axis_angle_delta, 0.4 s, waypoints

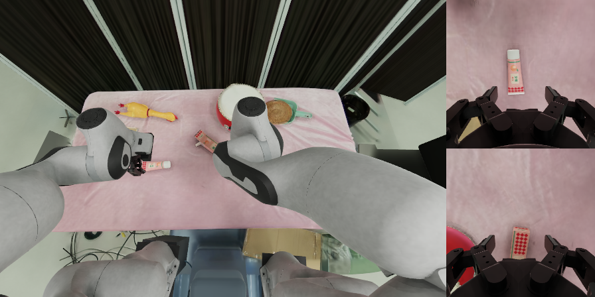R 423 -45 138, -1 0 -100, -90 43 1, 80. L 362 329 136, -1 0 -100, -100 -10 1, 79. Camera 154 6 857, 37 2 -93, 8 -100 1

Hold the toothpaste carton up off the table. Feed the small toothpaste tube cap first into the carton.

right position: 3.7 7.1 -5.8; rotation: -0.03 -0.03 -1.00 7.8; gripper: 8.0
left position: 1.3 2.8 -5.9; rotation: 0.12 -0.18 0.98 2.0; gripper: 7.3
